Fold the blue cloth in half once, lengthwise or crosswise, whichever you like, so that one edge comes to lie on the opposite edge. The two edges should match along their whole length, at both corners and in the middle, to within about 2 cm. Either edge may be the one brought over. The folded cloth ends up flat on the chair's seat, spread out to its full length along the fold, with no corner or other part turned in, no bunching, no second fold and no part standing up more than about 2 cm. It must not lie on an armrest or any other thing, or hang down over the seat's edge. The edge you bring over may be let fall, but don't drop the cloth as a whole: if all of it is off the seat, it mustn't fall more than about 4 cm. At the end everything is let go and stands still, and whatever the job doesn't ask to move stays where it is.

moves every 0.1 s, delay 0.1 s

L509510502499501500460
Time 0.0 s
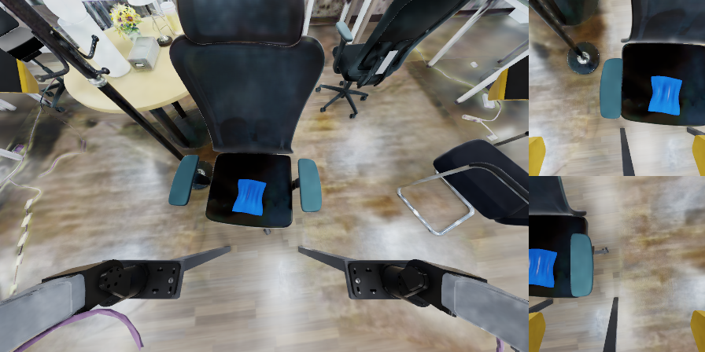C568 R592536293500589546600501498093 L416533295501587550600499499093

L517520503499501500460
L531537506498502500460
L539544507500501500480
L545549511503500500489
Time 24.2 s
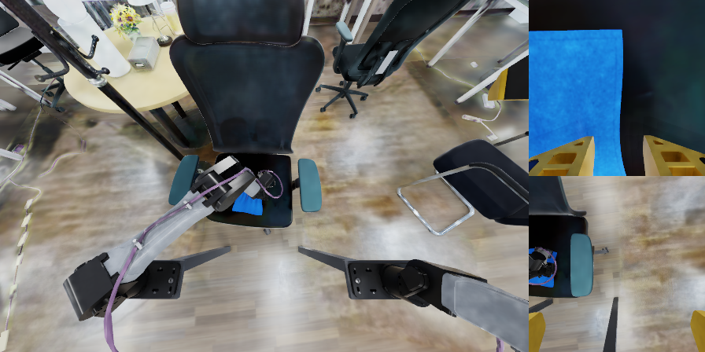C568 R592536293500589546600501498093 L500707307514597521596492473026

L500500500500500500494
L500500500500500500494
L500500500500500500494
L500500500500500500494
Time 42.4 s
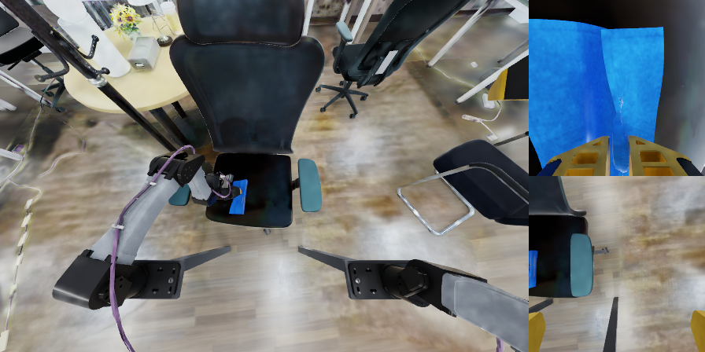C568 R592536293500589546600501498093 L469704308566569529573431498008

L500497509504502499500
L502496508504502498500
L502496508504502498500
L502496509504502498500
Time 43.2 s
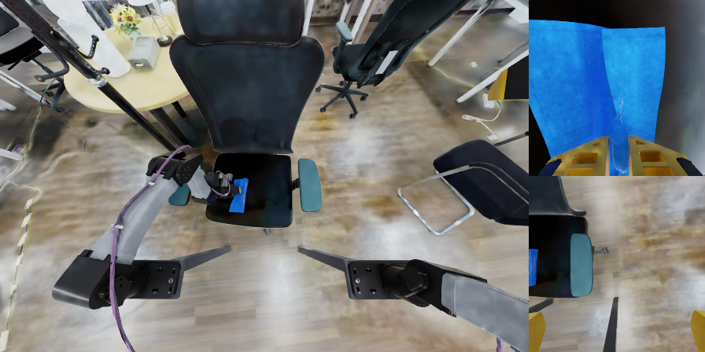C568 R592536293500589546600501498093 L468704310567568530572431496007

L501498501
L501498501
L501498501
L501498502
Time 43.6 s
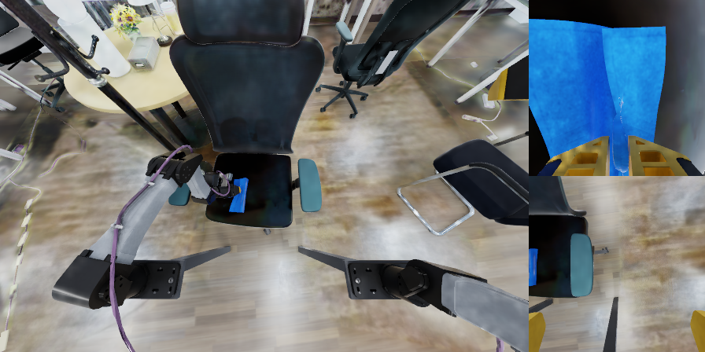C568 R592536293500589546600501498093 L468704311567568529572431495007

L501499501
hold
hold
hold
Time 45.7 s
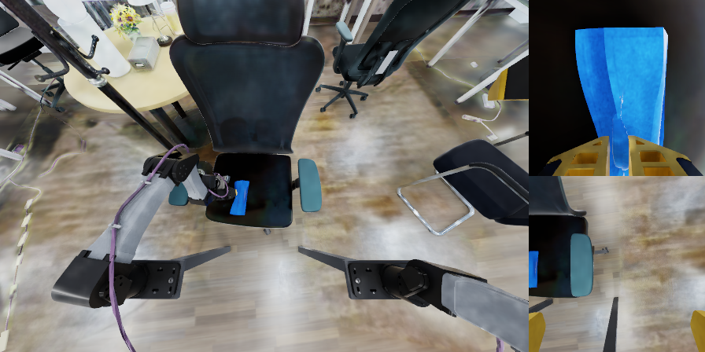C568 R592536293500589546600501498093 L462706308561574530578439492007

L496491515501499503500
L497494511
L498498504
L499502497
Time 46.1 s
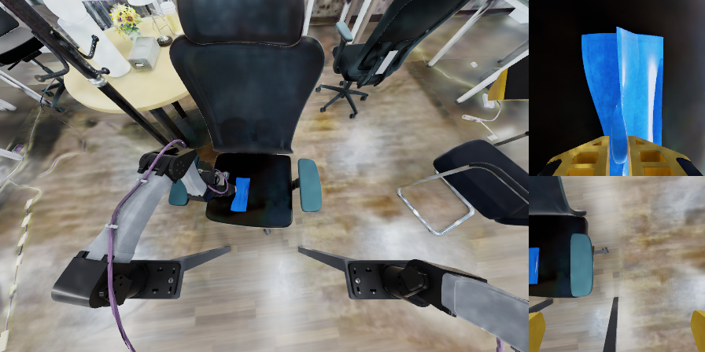C568 R592536293500589546600501498093 L461703313558575532580441492007

L500503496
L501502496
L501501497
L501501497
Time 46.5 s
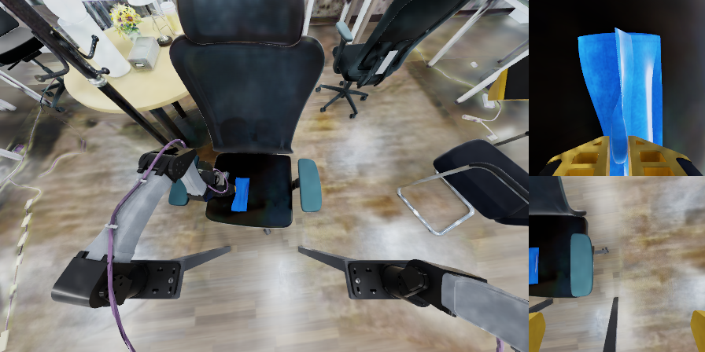C568 R592536293500589546600501498093 L461704312558575531581441493007

L501501497
L501501498
L501501498
L501501498
L501501498
L501501498
L501501498
L500501498
L500501498
L500501498
L501501498
L500501498500500500520
L500501498500500500520
L500501498500500500513
L500501498
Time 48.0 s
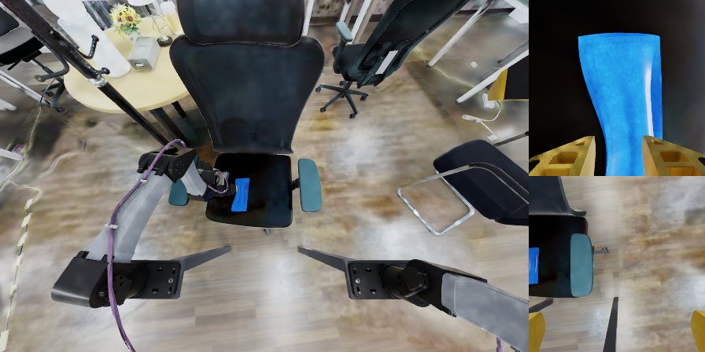C568 R592536293500589546600501498093 L461704312558575531581441493027

hold
hold
L489500500501499508512
L478498502502499516512
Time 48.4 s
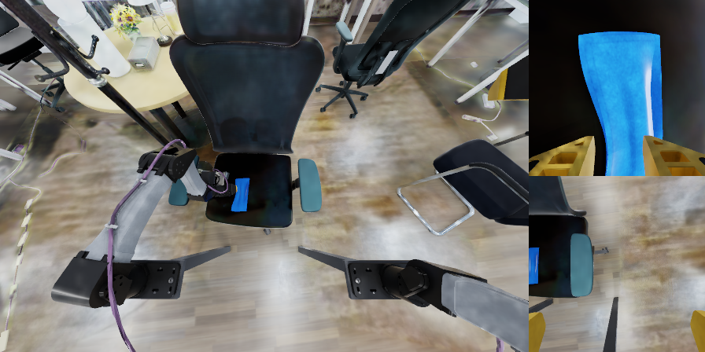C568 R592536293500589546600501498093 L461704312558576531581441493030

L469486506504499523507
L465472515505499527500
L468449524507500527500
L471436525508501526500
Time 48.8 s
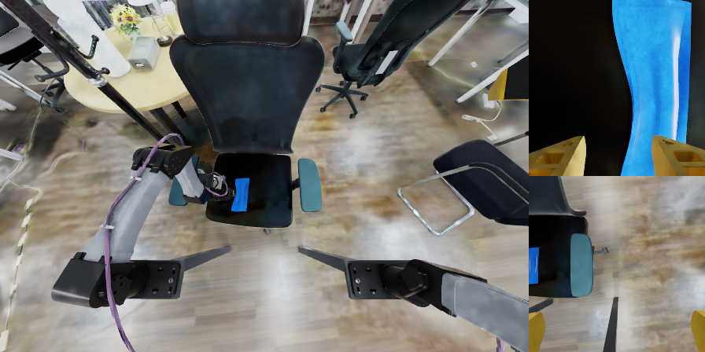C568 R592536293500589546600501498093 L454701306543586528590457494039

L477425520507501522500
L481422510505500519500
L487428503504500514500
L492434501503500510500
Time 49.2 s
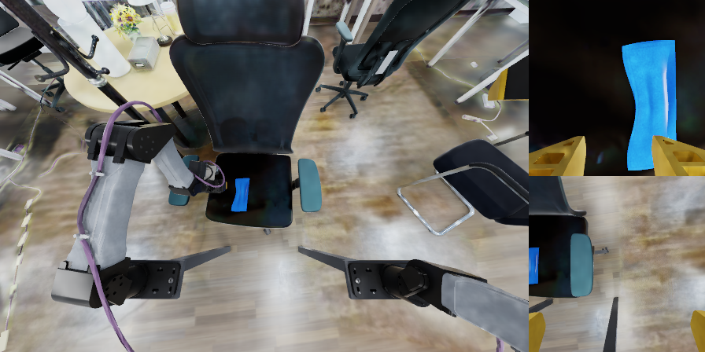C568 R592536293500589546600501498093 L447678310527590533596475491039

L495450501503500507500
L496461503503500505500
L498477503502500504500
L497488502501500504500
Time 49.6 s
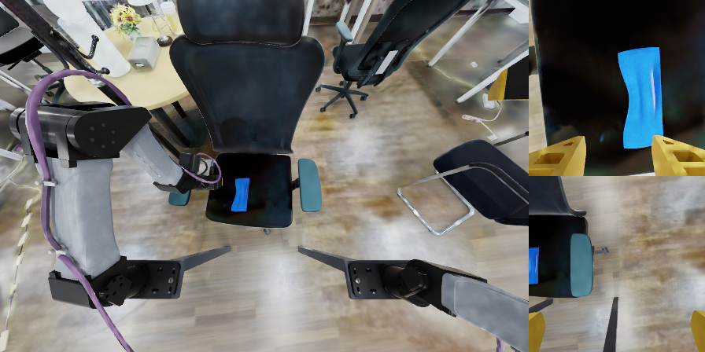C568 R592536293500589546600501498093 L447662309523591536597479490039

L498493503501500503500
L498493504501500503500
L498493505501499503500
L499493507502499503500
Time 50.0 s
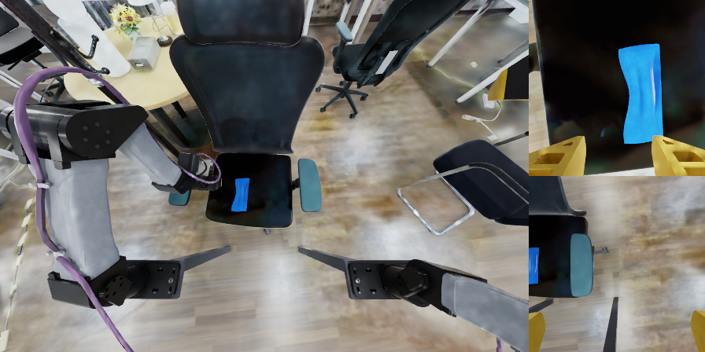C568 R592536293500589546600501498093 L446662308522591534597480490039

L499493507502500502500
L500494506
L499497504
L499499502
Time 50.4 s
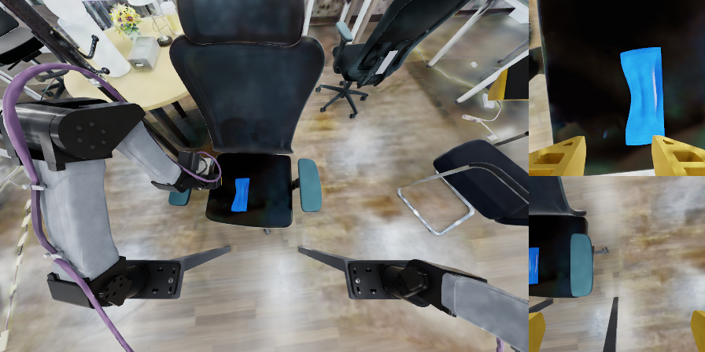C568 R592536293500589546600501498093 L446660309521591536598482490039

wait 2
L500500502
L500500502
hold
L500500502
L500500502
L501500502
L501500502
hold
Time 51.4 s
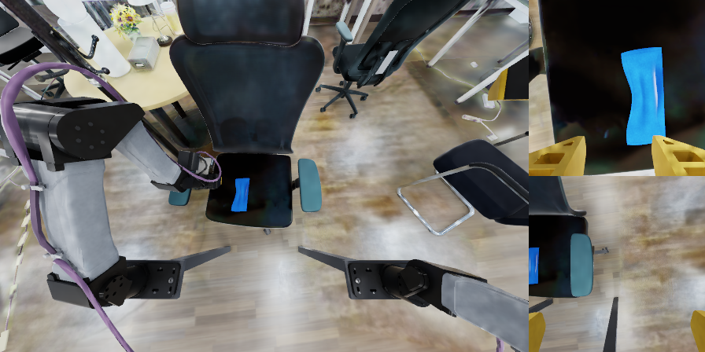C568 R592536293500589546600501498093 L446660309520591535598482490039

hold
hold
hold
hold
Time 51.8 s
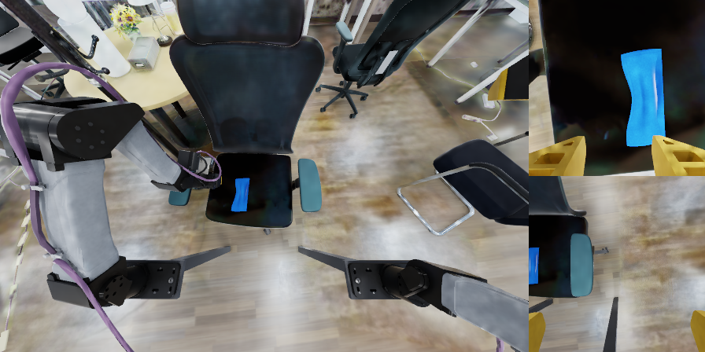C568 R592536293500589546600501498093 L446660310520591536598482489039

hold
hold
hold
hold
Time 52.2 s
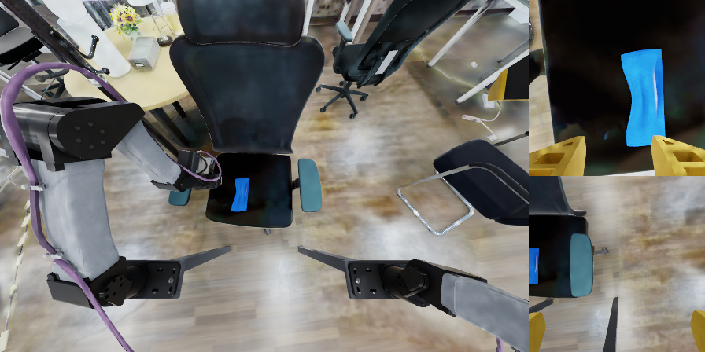C568 R592536293500589546600501498093 L446660310520591536598482489039

hold
hold
hold
hold
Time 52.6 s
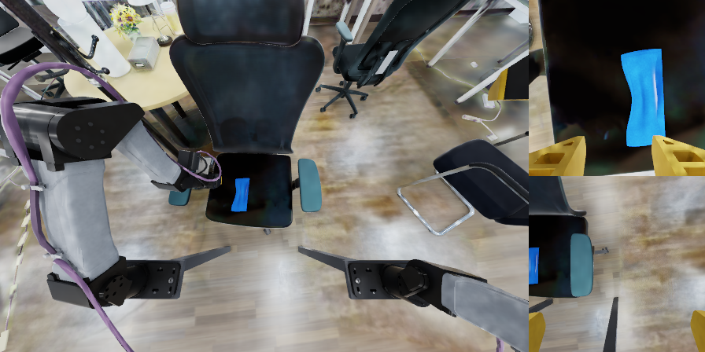C568 R592536293500589546600501498093 L446660310520591536598482489039

hold
hold
hold
hold
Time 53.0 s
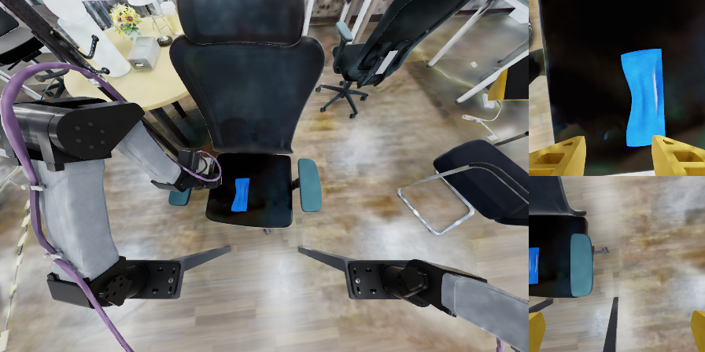C568 R592536293500589546600501498093 L446660310520591536598482489039

done
